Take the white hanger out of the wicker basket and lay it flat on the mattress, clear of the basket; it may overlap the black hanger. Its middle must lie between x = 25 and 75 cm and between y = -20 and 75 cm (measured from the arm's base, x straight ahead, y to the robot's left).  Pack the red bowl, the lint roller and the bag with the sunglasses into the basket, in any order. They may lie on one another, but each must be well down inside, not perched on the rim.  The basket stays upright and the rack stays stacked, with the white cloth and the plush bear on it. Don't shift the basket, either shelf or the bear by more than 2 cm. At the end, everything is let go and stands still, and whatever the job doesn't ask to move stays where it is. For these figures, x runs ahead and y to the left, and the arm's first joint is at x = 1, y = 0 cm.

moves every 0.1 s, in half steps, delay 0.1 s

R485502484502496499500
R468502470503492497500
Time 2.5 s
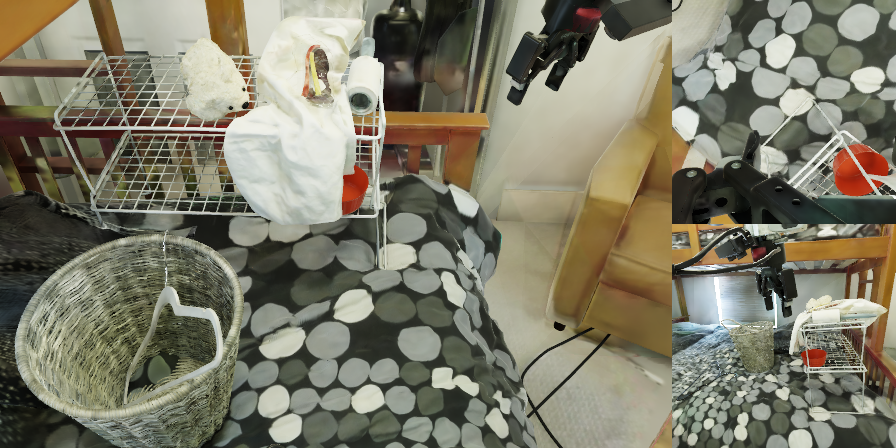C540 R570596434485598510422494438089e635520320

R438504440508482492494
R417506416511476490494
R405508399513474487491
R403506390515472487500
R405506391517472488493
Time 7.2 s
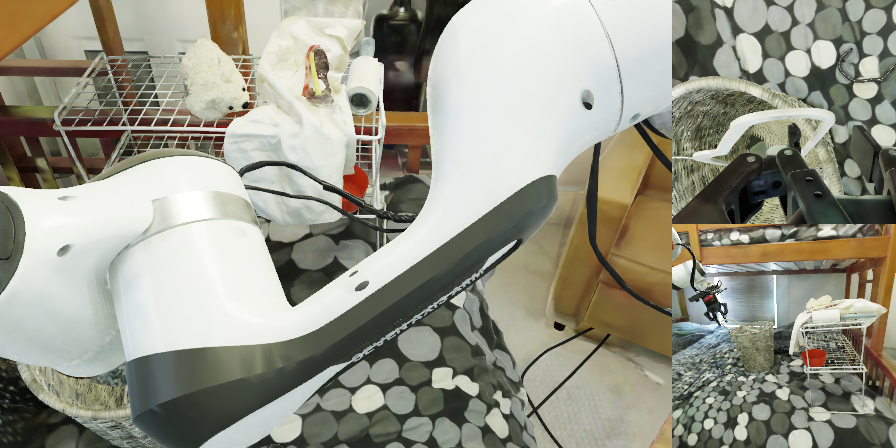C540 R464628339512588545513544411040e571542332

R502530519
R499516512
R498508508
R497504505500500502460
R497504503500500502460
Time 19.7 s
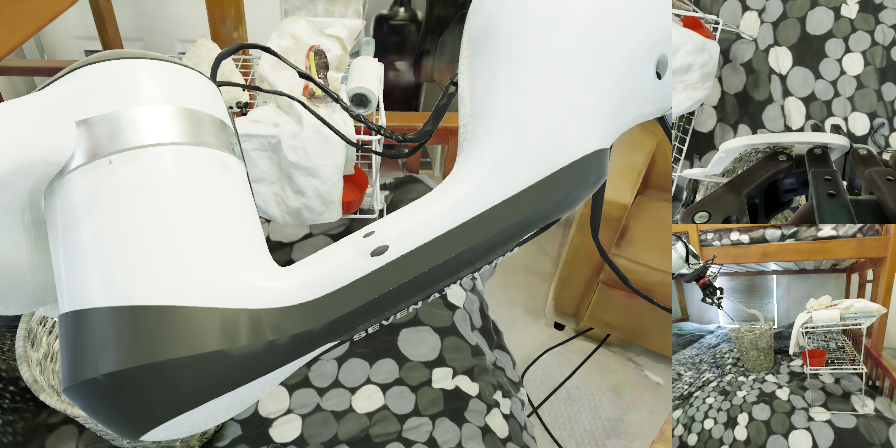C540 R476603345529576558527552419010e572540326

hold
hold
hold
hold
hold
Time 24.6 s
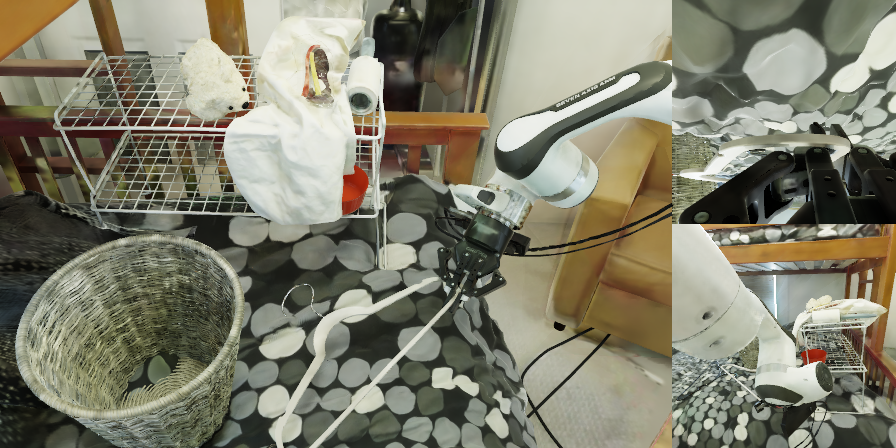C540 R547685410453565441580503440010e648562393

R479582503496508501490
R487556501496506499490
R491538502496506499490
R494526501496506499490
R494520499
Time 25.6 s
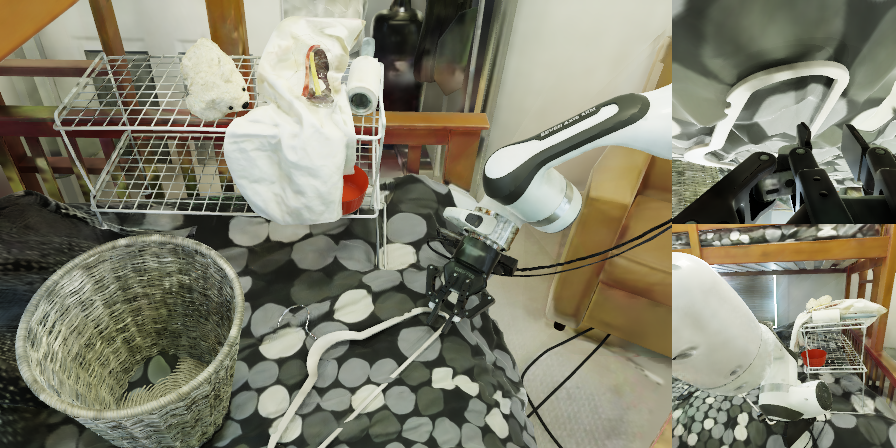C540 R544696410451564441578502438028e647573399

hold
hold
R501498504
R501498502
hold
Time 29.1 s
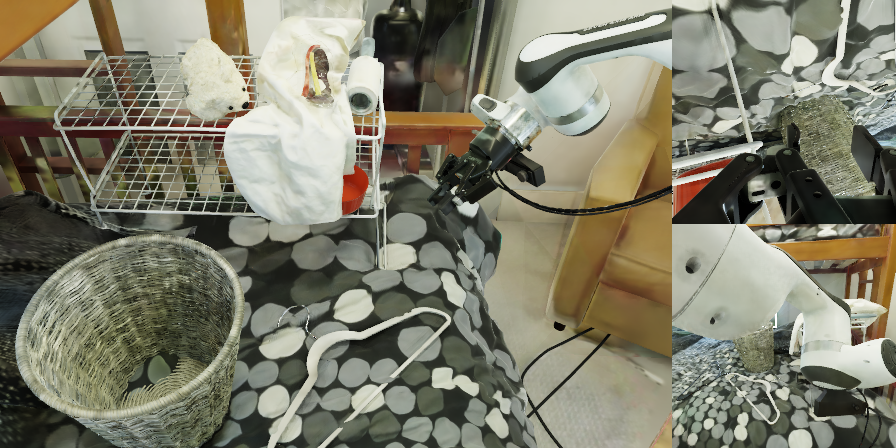C540 R545657453431560459534477409042e651562392

R475412632473552500500
R475414630473552500500
R476418628475550500500
R480436608479542501500
R485454589485534501500
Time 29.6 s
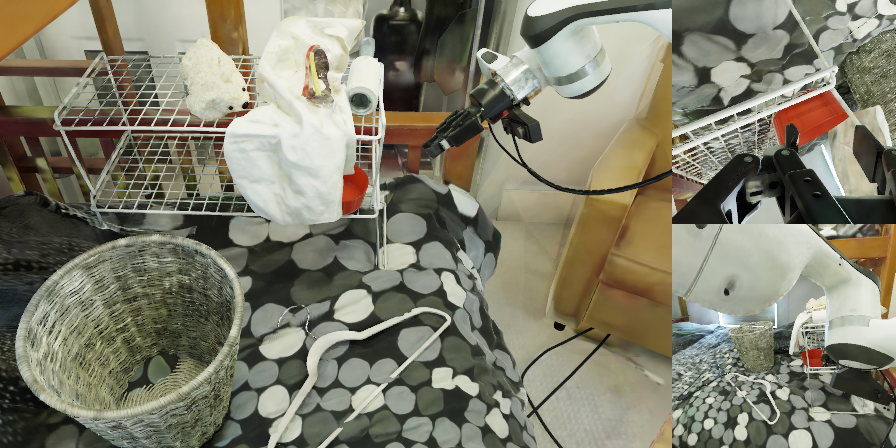C540 R541641475422557473504463407043e647562394

R490476559491522502500
R495492540495514503500
R498498526497510505500
R499502522497508505500
R499502520499506506500
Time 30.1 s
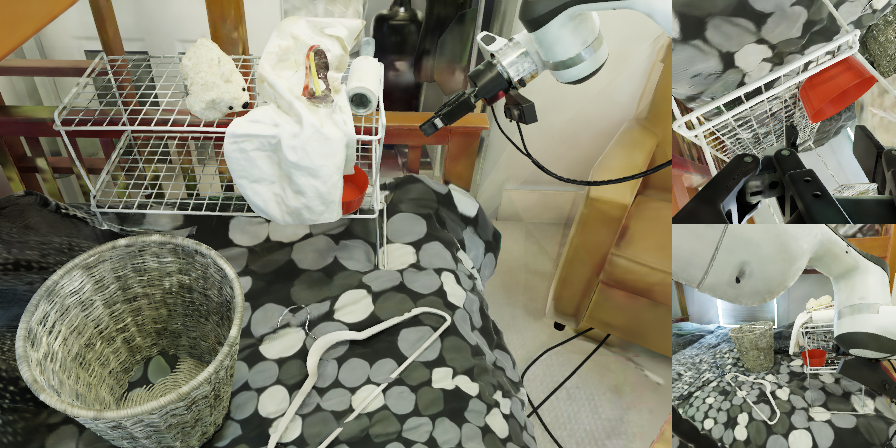C540 R540637482421557478495458409043e645562394

R498500518499506506500
R496500516499504504500
R495502511
R496502507
R497502503
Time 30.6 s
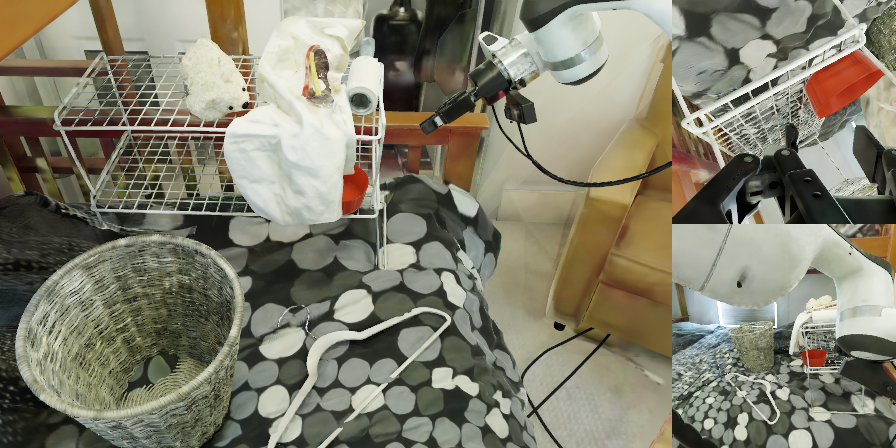C540 R540637484420556480493457410043e644563395

hold
hold
hold
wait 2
R473508492
R446516487
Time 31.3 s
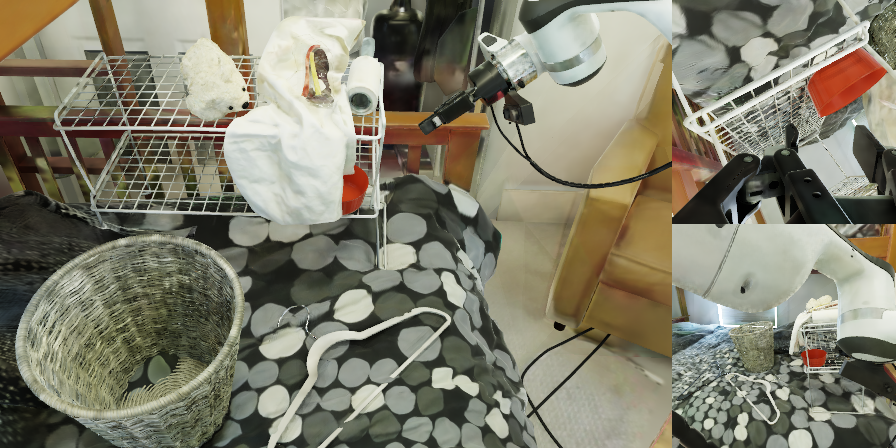C540 R540637484419556480493457410043e644564396

R412528479
R391538474
R384542470
R386544471
R401542476
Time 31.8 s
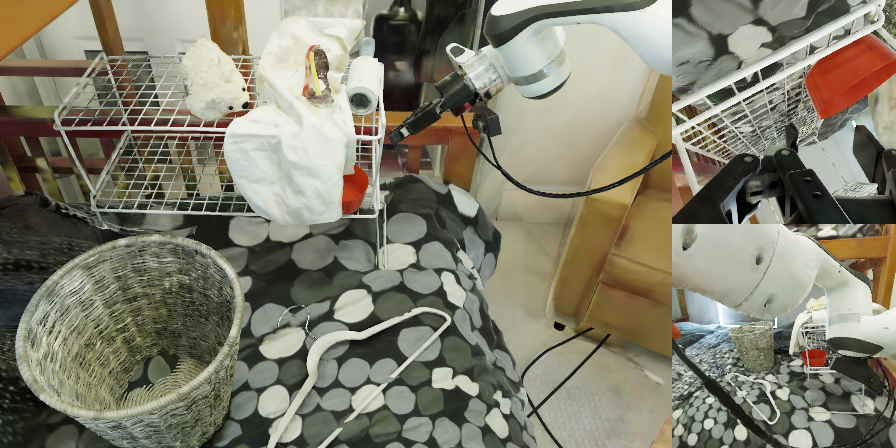C540 R522642480419555480494458410043e637567398

R416540482
R431536490
R442532494
R453528497
R459524498
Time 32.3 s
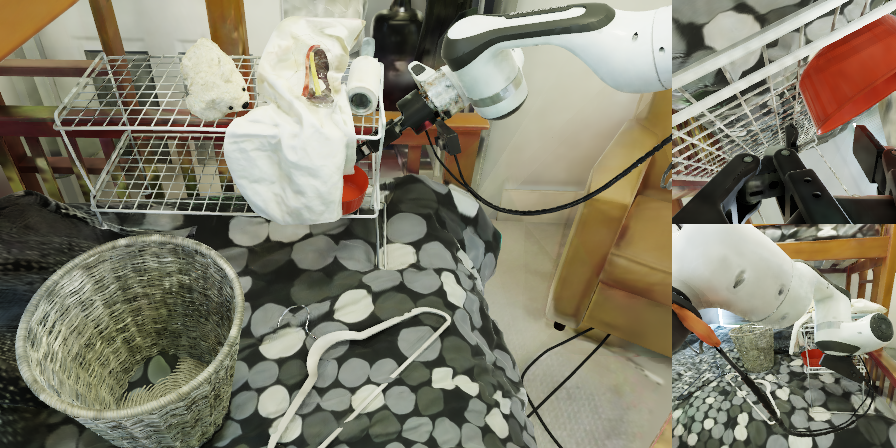C540 R505648475419555479494457410043e629572401

R467520500
R471518499
R483514502
R493510504
R501506506500502498460
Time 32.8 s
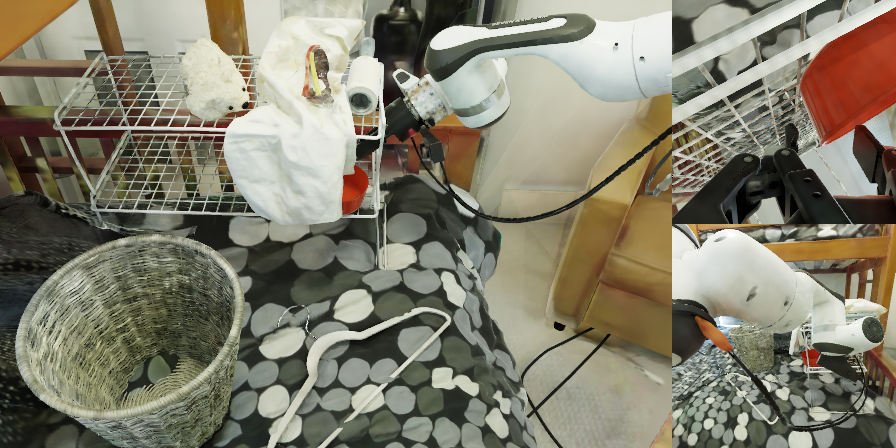C540 R499651474419554479494457410043e625575403

R502504507502502499460
R503504505501502496460
R503502503500500498469
R502500500500500498478
R500498500500500500488
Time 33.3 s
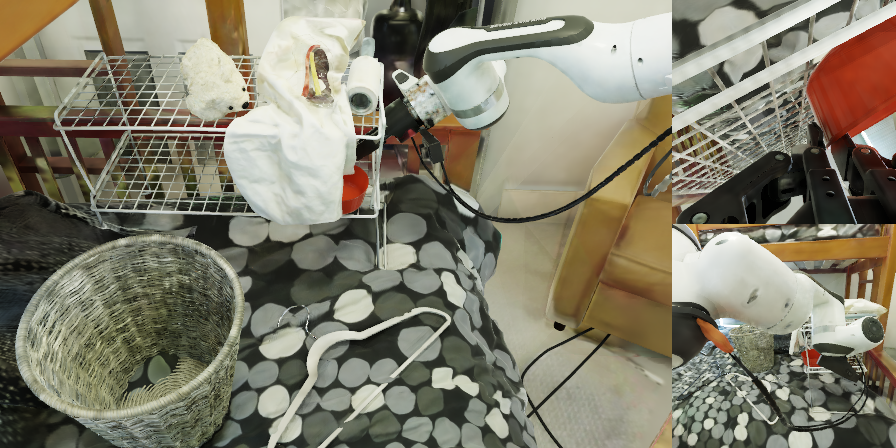C540 R499652475419556480493458410009e624576403

hold
hold
R499498498
R499496498
hold
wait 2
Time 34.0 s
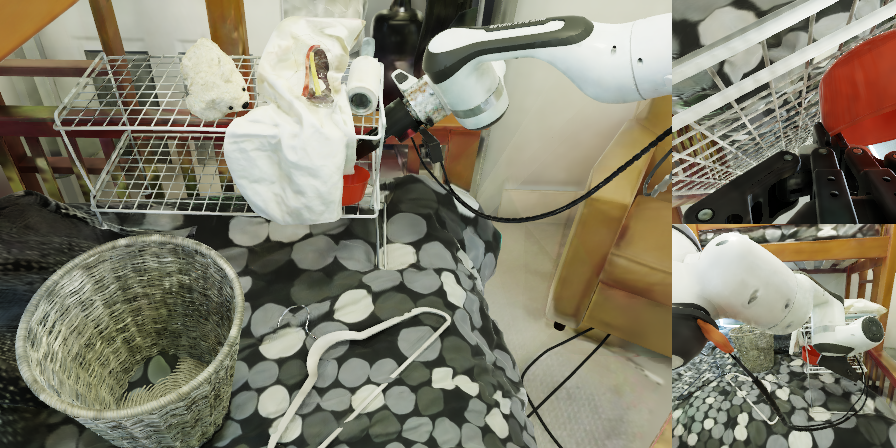C540 R499652475419556480493458410005e624576403

hold
hold
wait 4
R499494512509506504496
R497488528517514508496
R498480545528522513496
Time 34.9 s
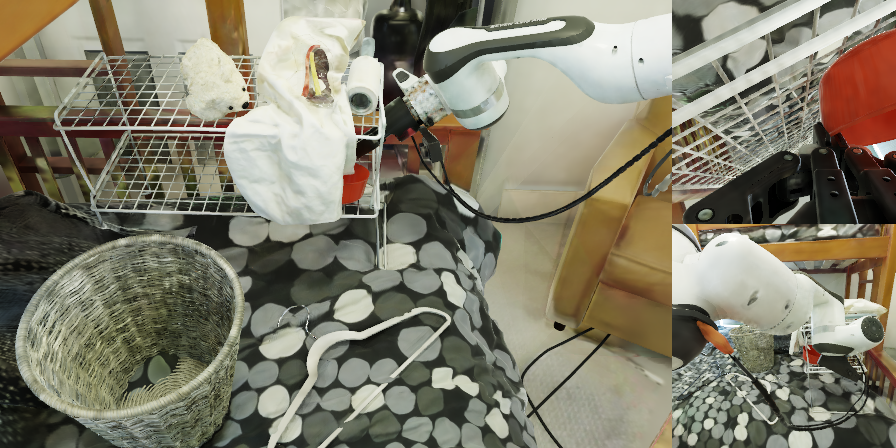C540 R498651477418555483491459409005e625576403

R500476553536528515496
R508470553534526514496
R517468549529520515496
R543462535512504509496
R568456525499490506496
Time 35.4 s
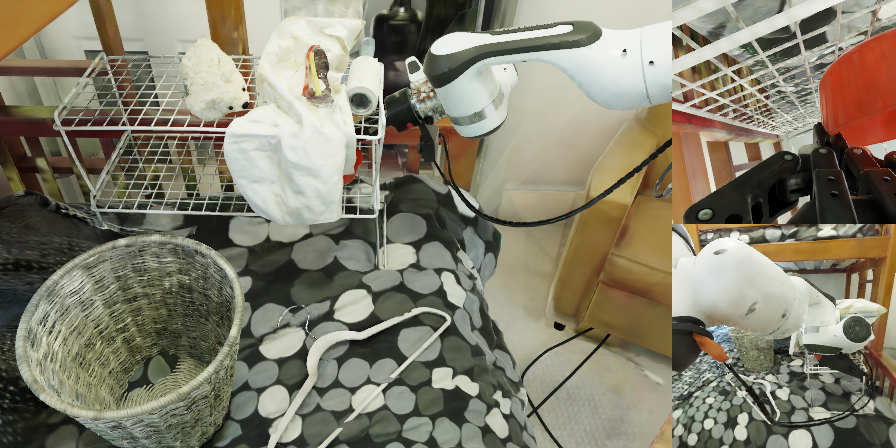C540 R499645488413549508477475406005e630577403

R599460507491484502496
R620462496492482498496
R632472480495484497496
R636480465499486496496
R635490452501488494496
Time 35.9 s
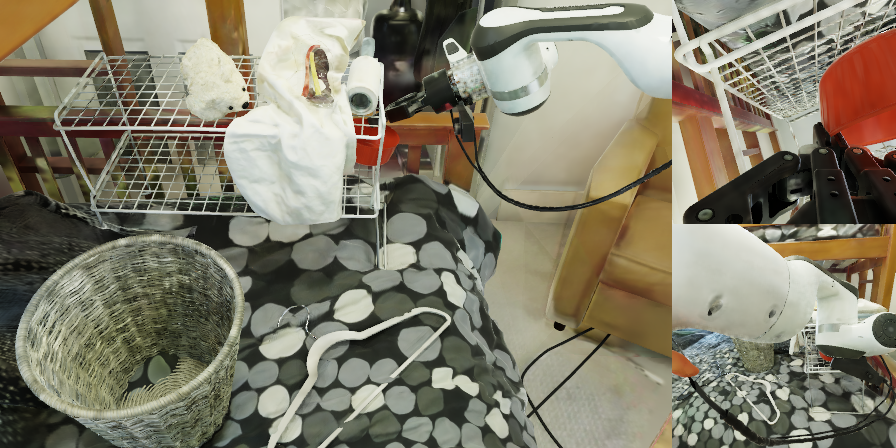C540 R518637492411546502482470406005e642574400

R637496444502488492496
R622500445502488492496
R607502448500488492496
R566506456501490494496
R531508464501490494496
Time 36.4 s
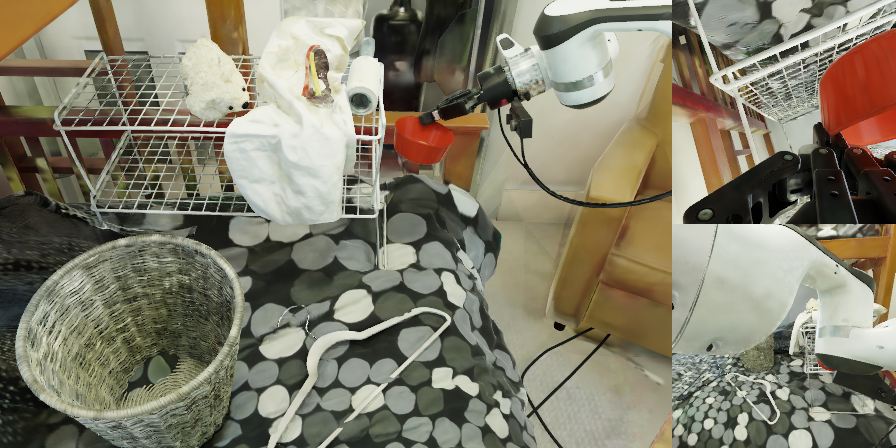C540 R541634488412547499485469406005e658569393

R507510471501492494496
R497510477501492494496
R498510481501494494496
R502510484501494494496
R503510488501494494496
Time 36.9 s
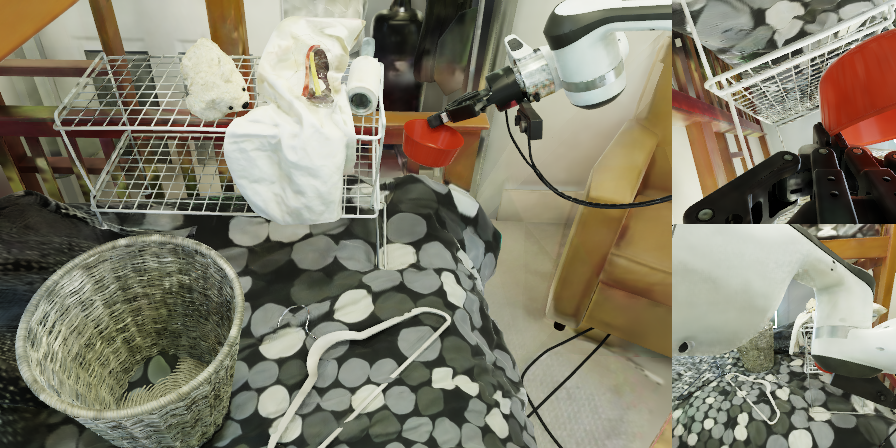C540 R543634485412547497487470406005e661568391

R504510493
R504508499
R502506500
hold
hold
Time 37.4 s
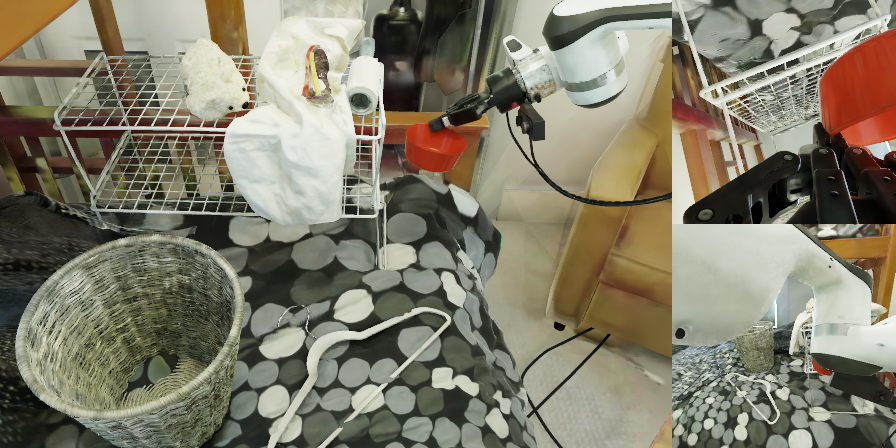C540 R544635484413550496488471405005e660566391

R497498503
R497496503
R499496504
R499496504
R499498504
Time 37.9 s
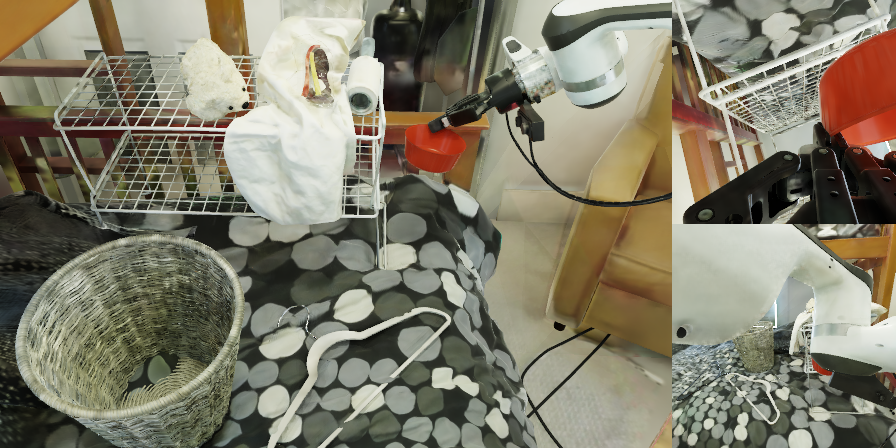C540 R544636484413550496488471405005e660566391

hold
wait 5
R497492468494508499496
R497482436486514497496
R497472392479524493496
R502464356472530487496
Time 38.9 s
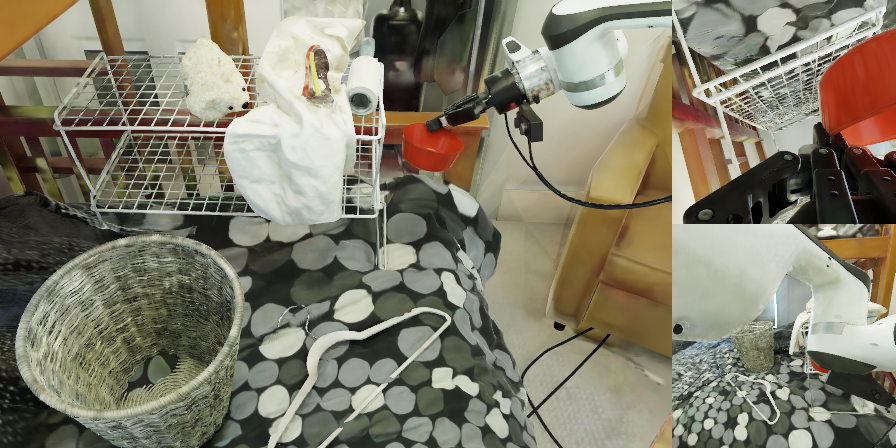C540 R542634481412548496486467407005e660563388

R509464334469534482496
R514472320466536478496
R515482318465538473496
R512490322465538473496
R498494327464542471496
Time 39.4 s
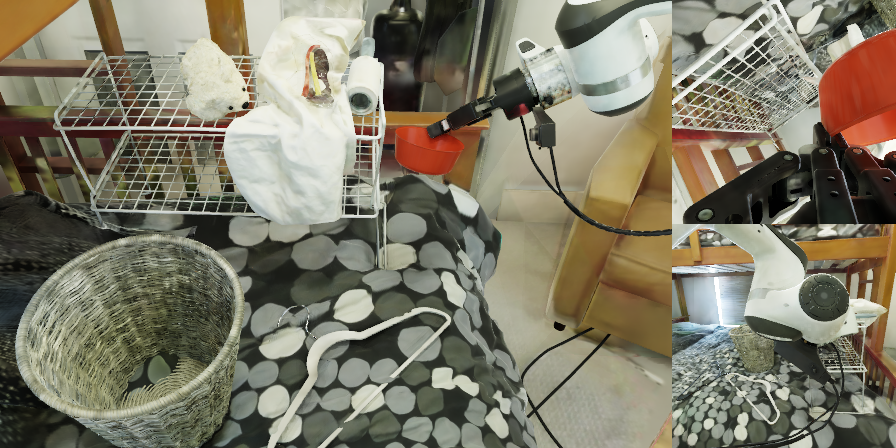C540 R539623458413549501471452417005e665549374

R488496335461544472496
R469500347461546472496
R457504360461548472496
R439506378461550474496
R427506394460552476496
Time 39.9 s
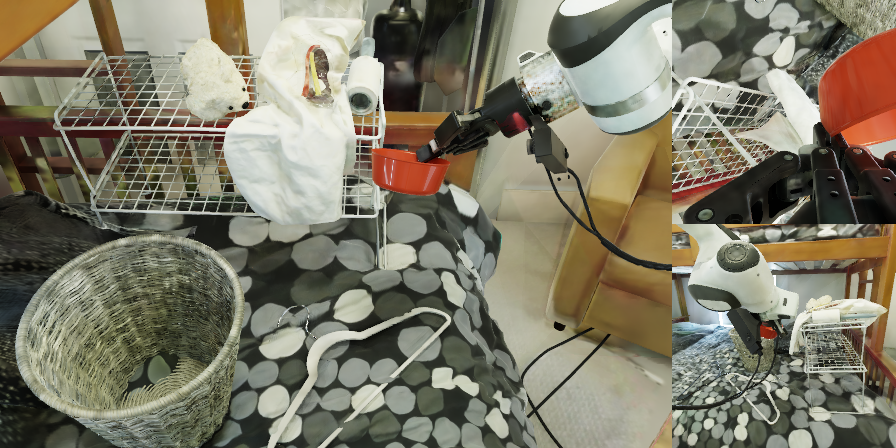C540 R531616427420560506449439440005e659532352

R412506411462554477496
R403506425462554477496
R394508437462554479496
R386506450464554479496
R381504455464554479496
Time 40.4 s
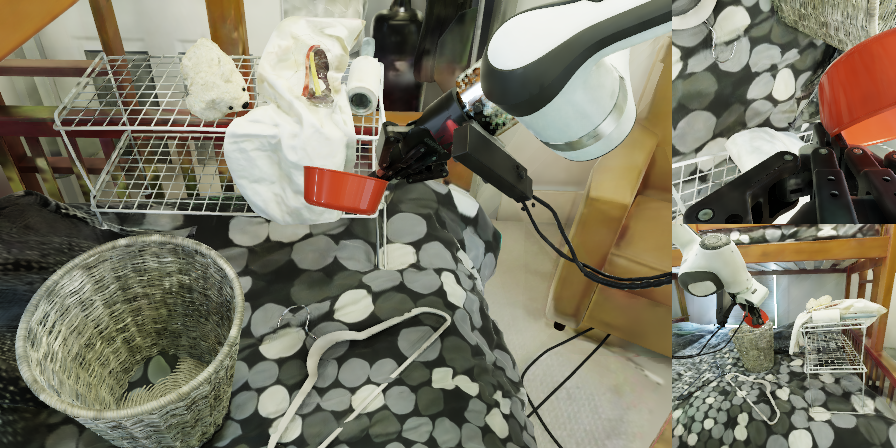C540 R508614404432573510427435477005e636522338

R377502454461554480496
R375500454461552482496
R373496455461552482496
R373492455461552482496
R371490455463554483496
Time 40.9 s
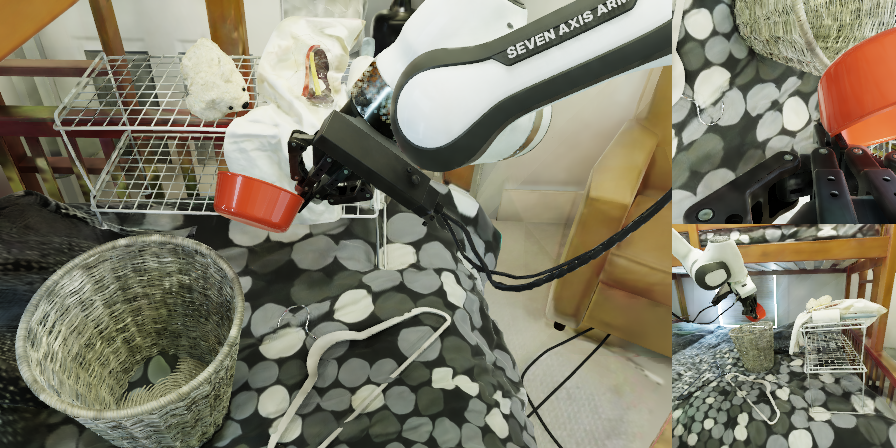C540 R484613391444582509419443515005e615521333

R369496454463552483496
R367504454463552481496
R372532457466550478496
R376558460467548474496
R395592467474540469496
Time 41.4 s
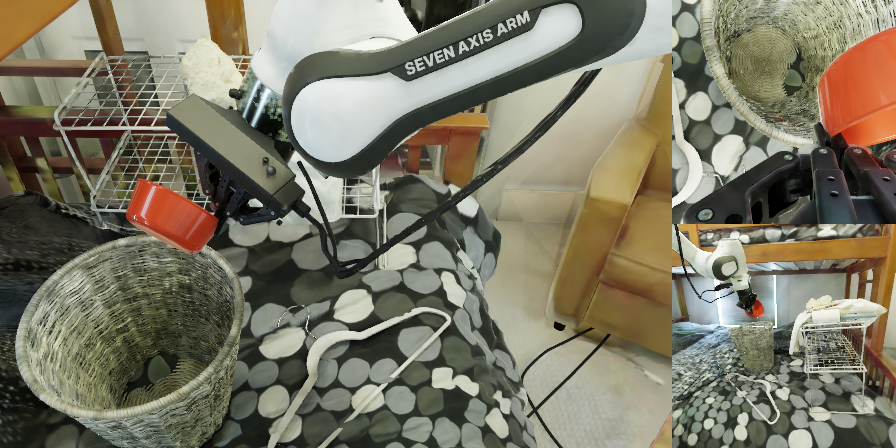C540 R461613378456590502423461550005e596526335

R411616475479534468496
R431632486483528467496
R446638493488522466496
R457636500491518469496
R462634503493516470496
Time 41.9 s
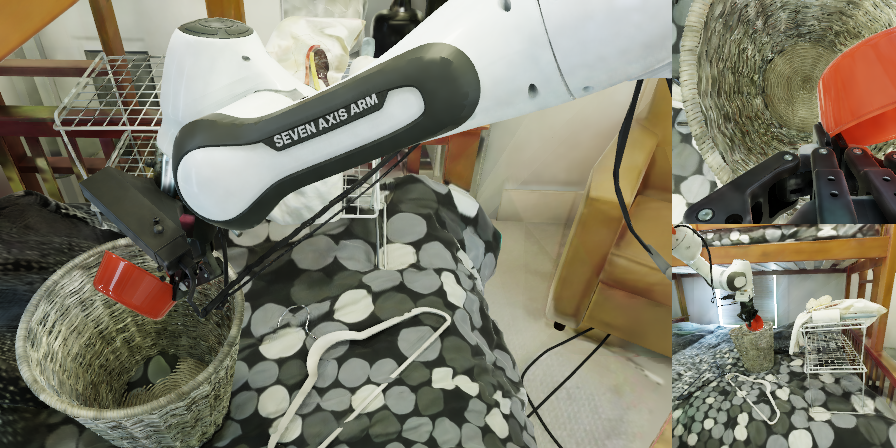C540 R448633370474596494426484565005e575539337

R467628509496514472496
R468624513498514473496
R471620520502512476496
R471616526505510479496
R474616533507508479496
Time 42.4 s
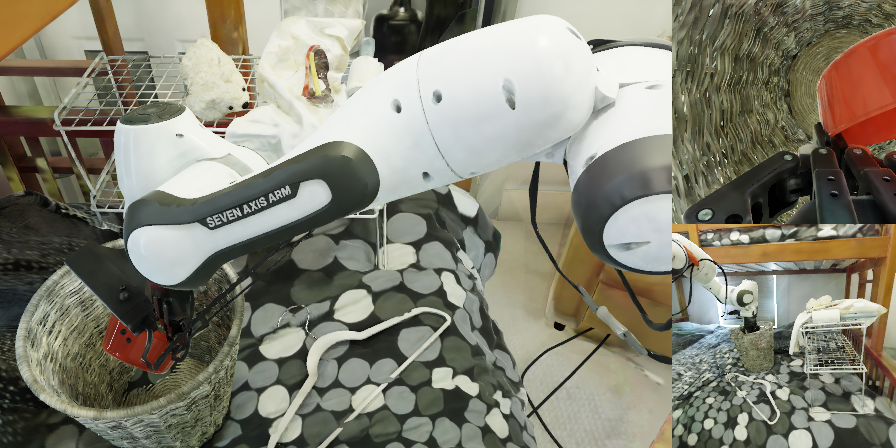C540 R444658368492599490427501569005e559557340

R477614538509508480496
R479602538510508484496
R479592538509508488496
R481572535508508492496
R486554534507508496496
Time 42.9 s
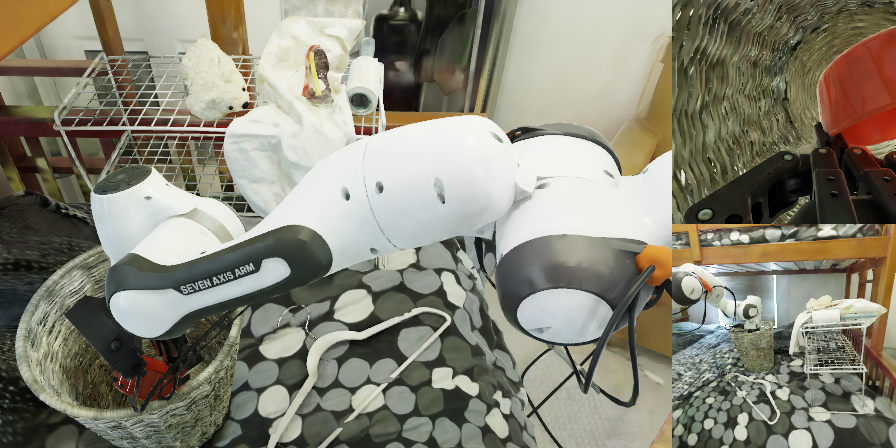C540 R441680370503600492428508569005e550579342

R491528531504508499496
R495510530504510499496
R500496527504510499496
R502492525504510499496
R505492524502510499528
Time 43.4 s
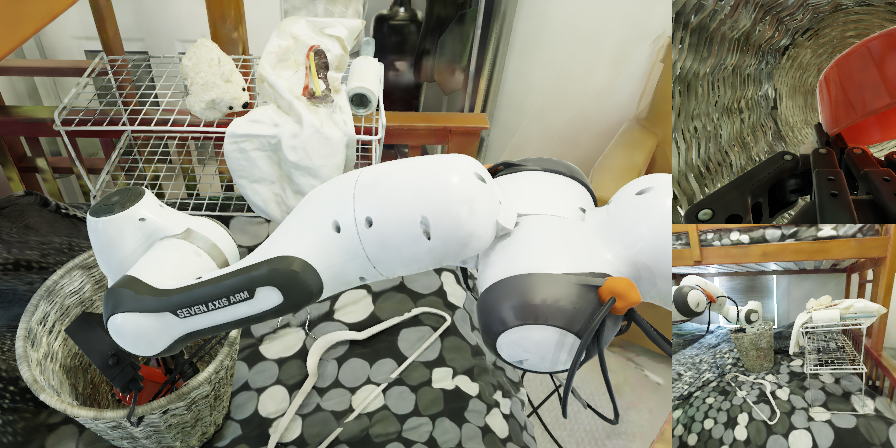C540 R439688371505600494428508569005e547589343

R507496524502508499528
R507498520502508499526
R505500514500504498517
R503502503500502500509
R499502496
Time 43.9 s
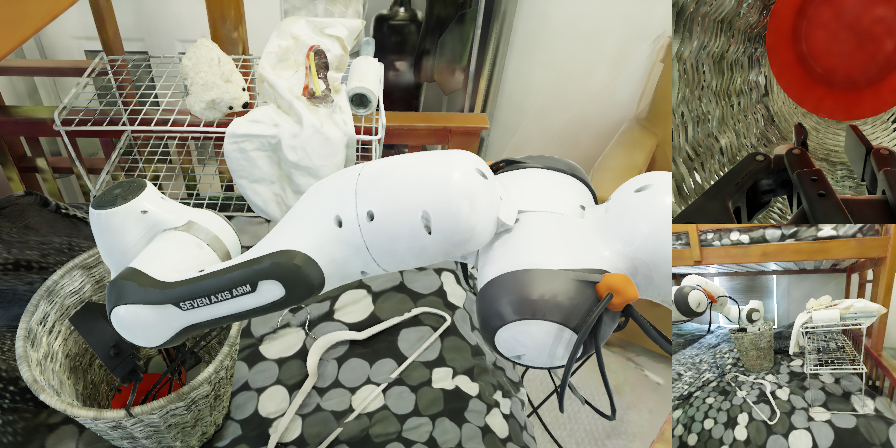C540 R440687375505600495430507571032e548589344

R498502493
R499500496
R499500498
hold
hold
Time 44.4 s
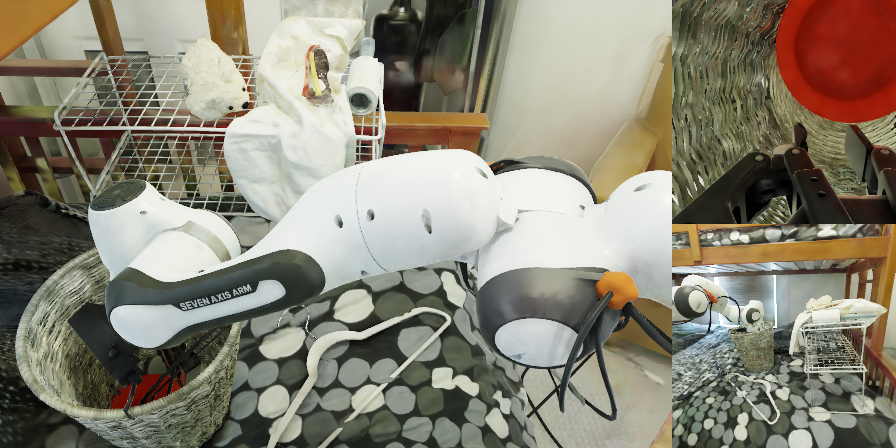C540 R440687374505600495430507571033e548589344

hold
hold
hold
hold
hold
hold
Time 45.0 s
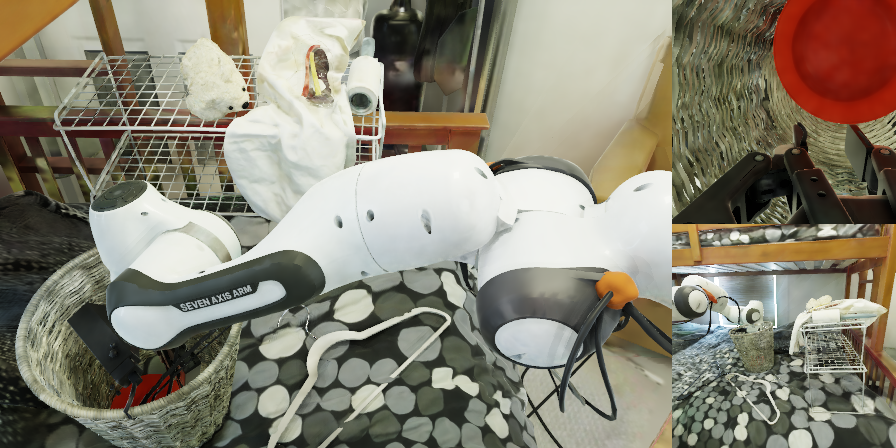C540 R439687374505600495430507572033e548589344

hold
R502496499
R502496499
R502496499
hold
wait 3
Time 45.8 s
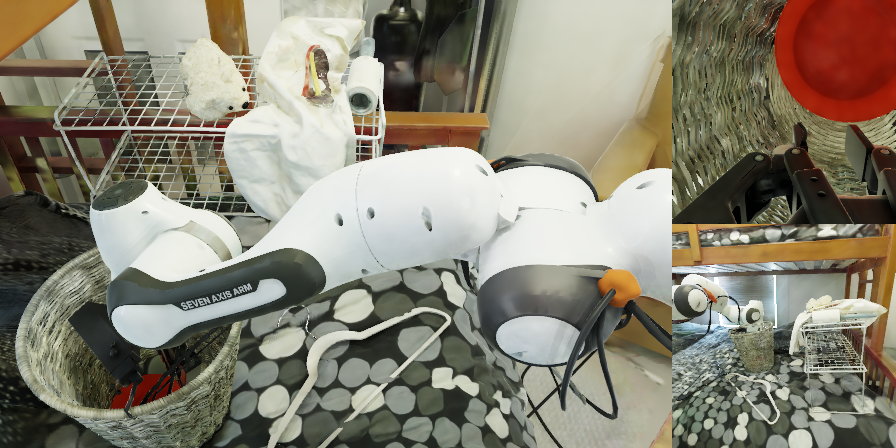C540 R440687374505600495431507572033e548589344

hold
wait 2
R500468500499500504500
R502436499498498508500
R505392495497498514500
R513360489496498516500
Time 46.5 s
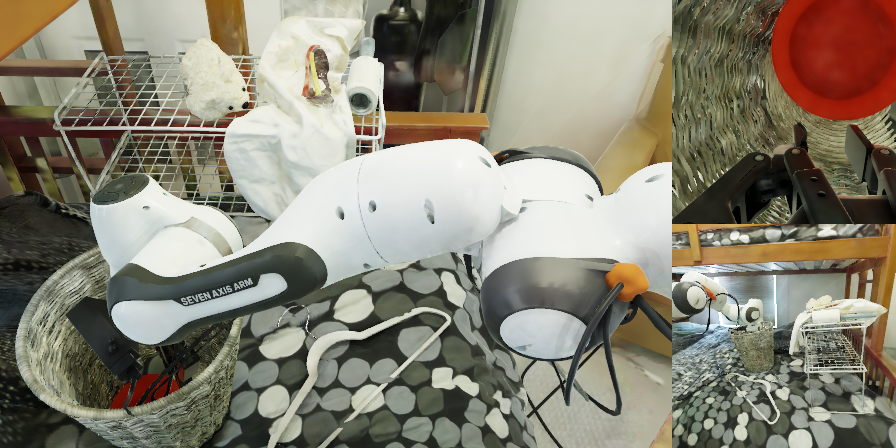C540 R439684375503600496430505572033e548586344

R520344484494498517500
R527340480494496517500
R533344481495496519500
R539350485497496522500
R544356490498496524500
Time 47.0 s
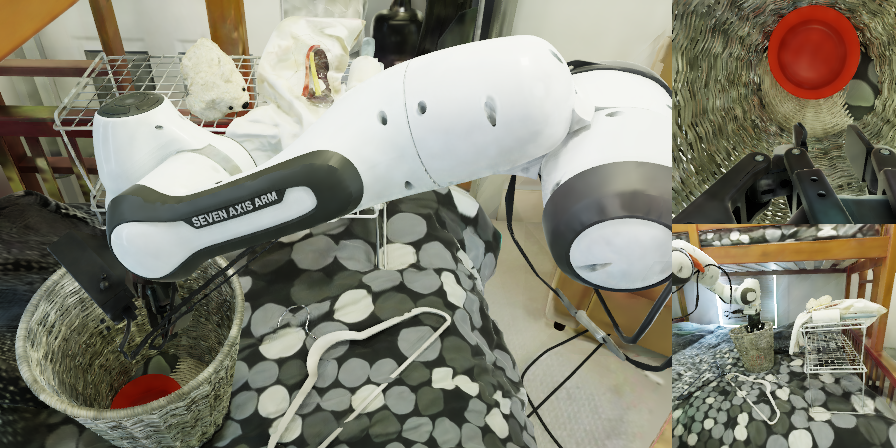C540 R438654374489599496429495570033e558561341

R549358493500496527500
R552358498502496527500
R555356503504496528500
R560360514506494526500
R564362526509494523500
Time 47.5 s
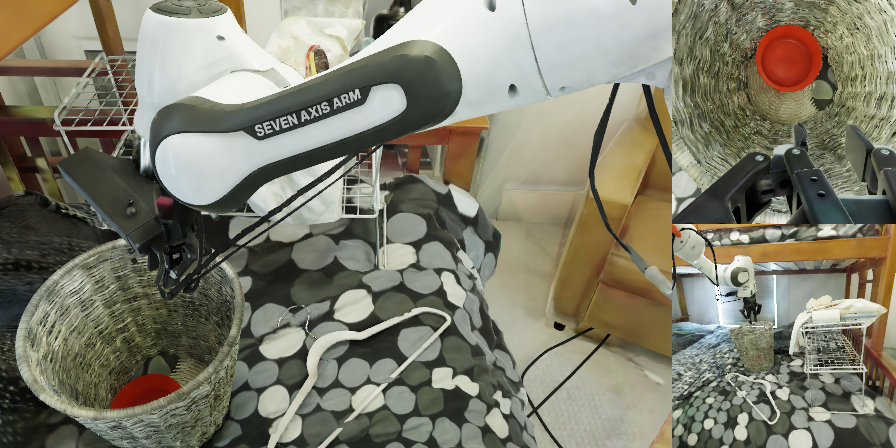C540 R444626374473596499428480567033e574540338

R572376550512492517500
R577386572518490512500
R582406596522488503500
R583420610523488497500
R584438621525488492500
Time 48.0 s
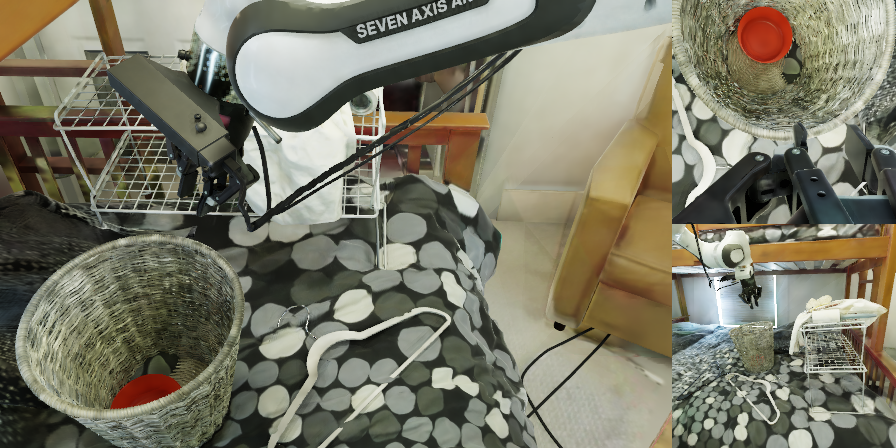C540 R456605382464593506427468560033e590529336

R583450627524486485500
R582456629525486483500
R580456630525486481500
R580454630525486481500
R580452630525486481500
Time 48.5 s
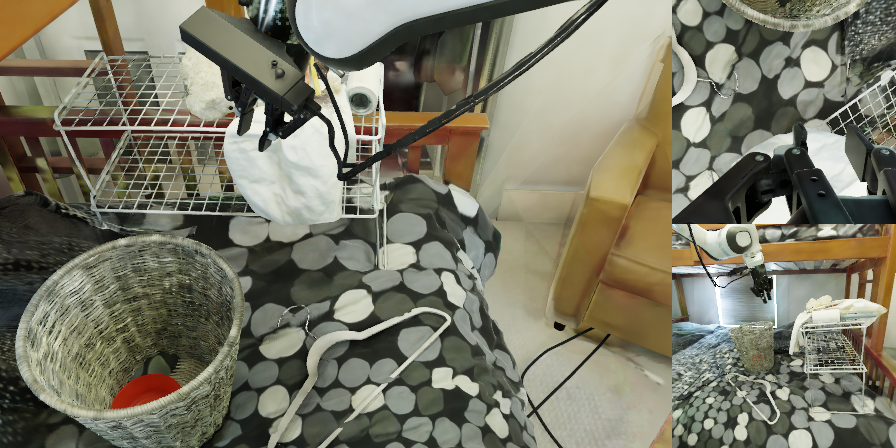C540 R474595407470593520419465546033e599525338

R577448632525486481500
R577446632525486481500
R575446633526486479500
R575444635526488479500
R572450639526488479500
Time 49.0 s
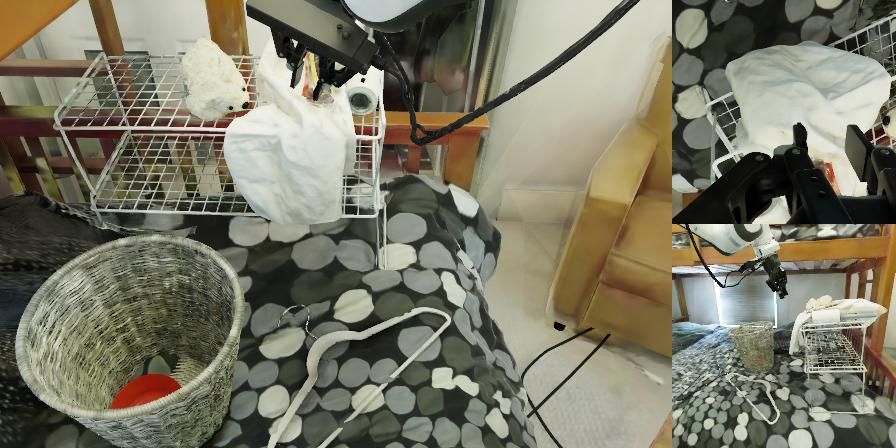C540 R490588430478592533411467532033e603524339

R571454642525488481500
R567464648523488483500
R560472654525488483500
R550484660524488485507
R542496666524488485507
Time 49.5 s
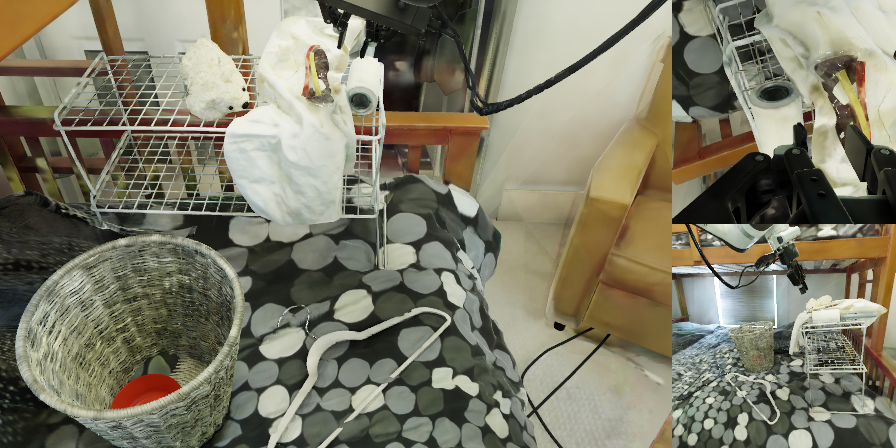C540 R505583450484589543406473522033e605524342

R538504669522488485510
R535508673522490487500
R526506658519490488507
R516504640517492490500
R499498598512494495500
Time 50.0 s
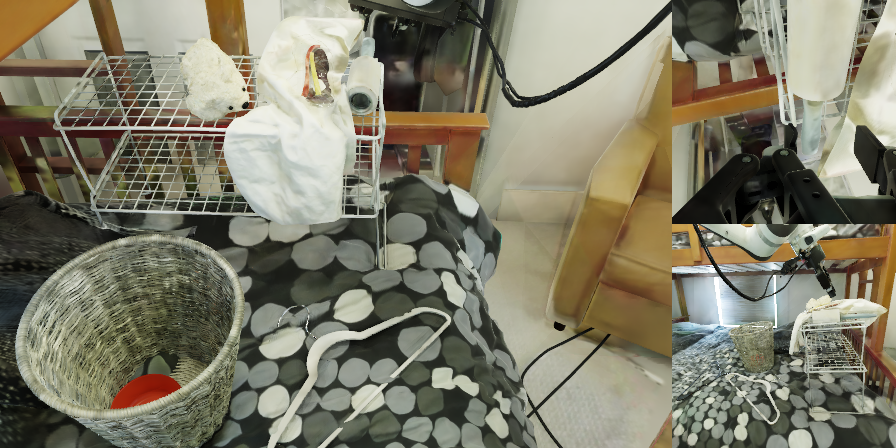C540 R517586476488584552403479512045e600528349

R487490565507496498500
R480486540
R480482530
R483482529
R485486527
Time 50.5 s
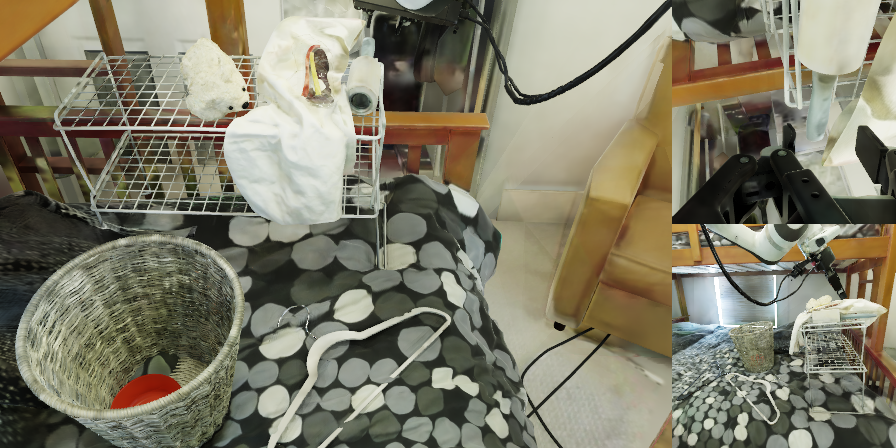C540 R519587485489583555402481508047e597530353

R488486526
R491484522
R494482515
R497482505
R500488500
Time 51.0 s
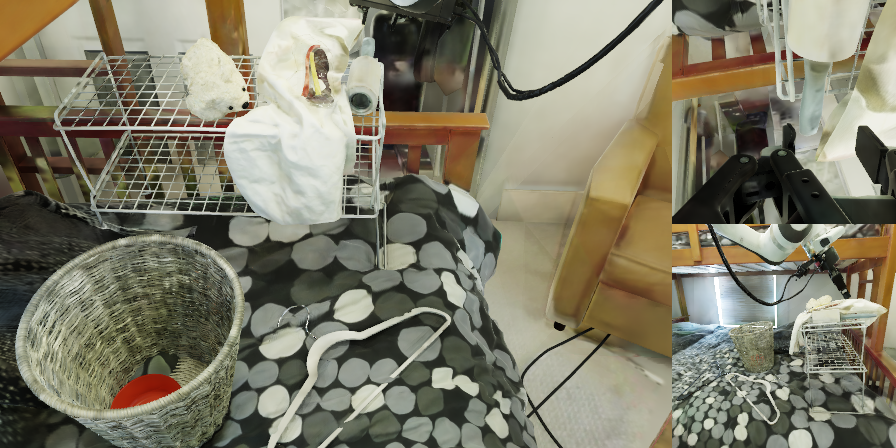C540 R517587488489582556402481508047e595532356

R501494496
R503500497
R503502495
R503502497
R503502497
R503502497
R503502497
R501502496
R501502496
R501502496
R501502496
R501500496
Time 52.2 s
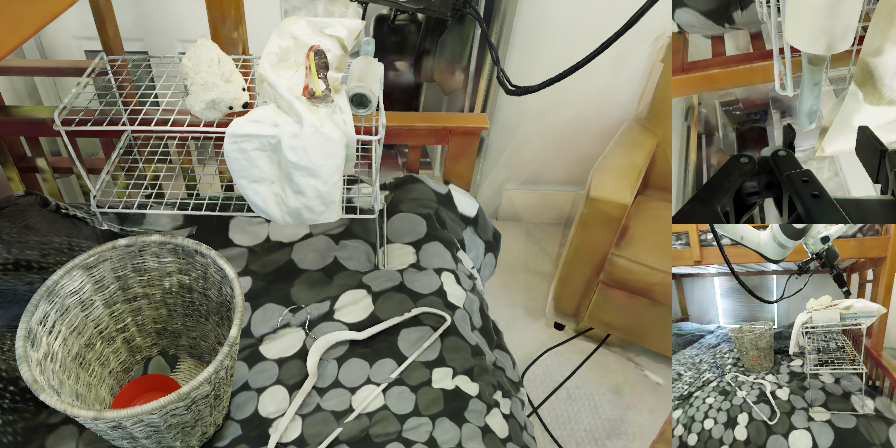C540 R516585489489582556402481508047e594533356

R501498496
R501498496
R501498496
R497518512510500500500
R494540525521500499500
R490562541530502497500
R488576549535504498500
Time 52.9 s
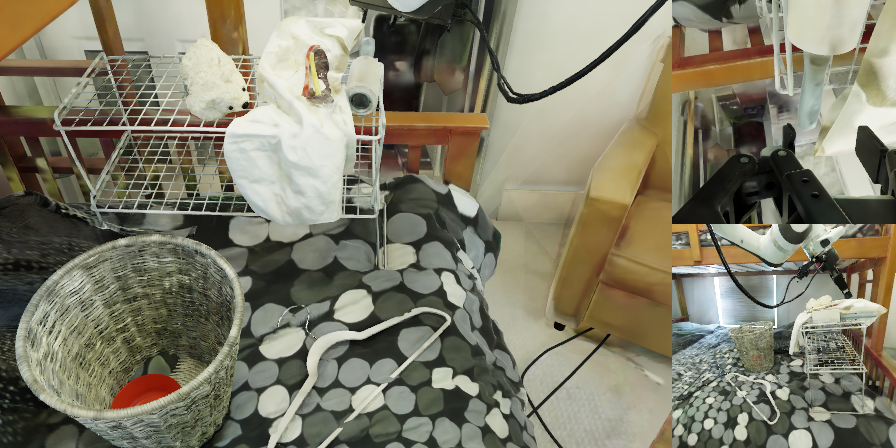C540 R517588490488580559402481506047e594533356

R483578547531504499500
R480574542527504500500
R479558534518502500500
R479544526512502501500
R478536522510502500500
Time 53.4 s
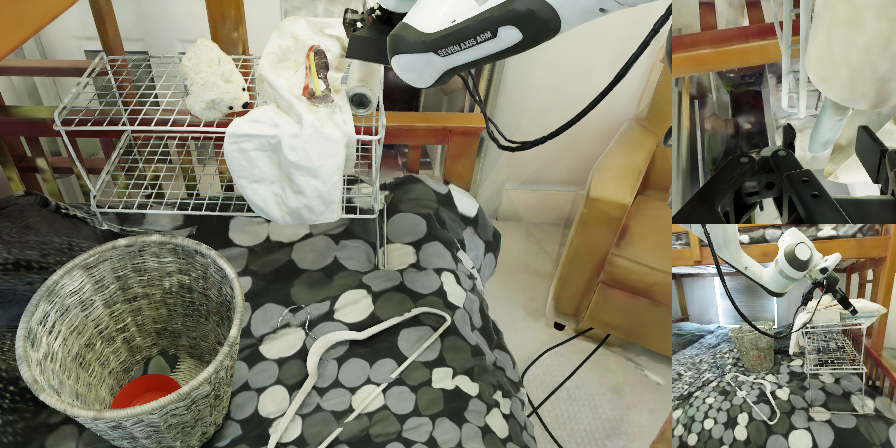C540 R516602496490571570402482505047e589536358

R481532518508502500500
R482520516508502500500
R484512515506500501500
R485502513506500501500
R487498513506500501500
